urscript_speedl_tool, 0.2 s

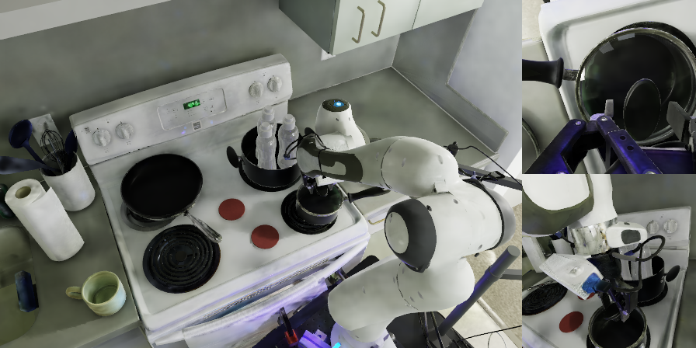R 187 1040 819, 0 100 0, -98 0 -22, 59. Camera 1147, 0 76 65, 100 0 0

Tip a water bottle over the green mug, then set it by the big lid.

speedl(in_tool([0.000, 0.001, -0.105, 0.00, 0.00, 0.00]), a=5)
rq_move(84)
